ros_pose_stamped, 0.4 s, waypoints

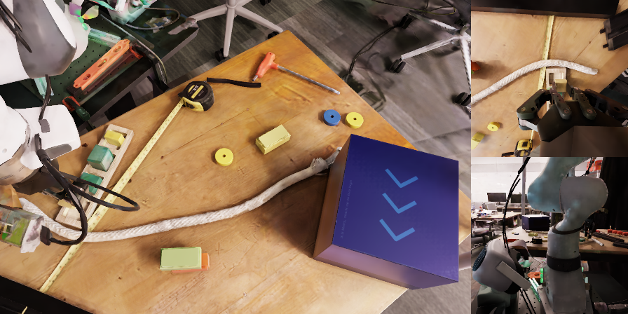R 425 -234 42, -3 -1 -100, -91 -40 3, 27. Camera 779 -190 588, -30 35 -89, 75 66 0
pose: {position: {x: 0.4251, y: -0.2337, z: 0.0416}, orientation: {x: 0.838, y: -0.546, z: -0.009, w: 0.011}}
gripper: {position: 0.0269}

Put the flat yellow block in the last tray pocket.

pose: {position: {x: 0.4368, y: -0.2381, z: 0.0338}, orientation: {x: 0.840, y: -0.542, z: -0.002, w: -0.003}}
gripper: {position: 0.0000}
